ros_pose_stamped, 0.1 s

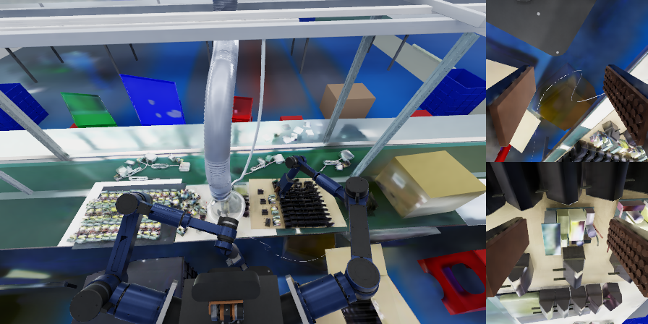R 576 -275 64, -10 33 -94, -100 -2 10, 60. L 167 -30 170, 9 -17 -98, 87 50 0, 53. Camera -82 -44 1189, 65 -1 -76, -4 -100 -2
right_pose: {position: {x: 0.5757, y: -0.2749, z: 0.0639}, orientation: {x: -0.697, y: 0.696, z: 0.152, w: 0.082}}
right_gripper: {position: 0.0598}
left_pose: {position: {x: 0.1671, y: -0.0298, z: 0.1698}, orientation: {x: 0.498, y: 0.861, z: -0.052, w: 0.085}}
left_gripper: {position: 0.0530}

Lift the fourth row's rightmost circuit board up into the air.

right_pose: {position: {x: 0.5773, y: -0.2785, z: 0.0748}, orientation: {x: -0.696, y: 0.697, z: 0.153, w: 0.082}}
right_gripper: {position: 0.0611}
left_pose: {position: {x: 0.1670, y: -0.0296, z: 0.1696}, orientation: {x: 0.498, y: 0.861, z: -0.052, w: 0.085}}
left_gripper: {position: 0.0542}
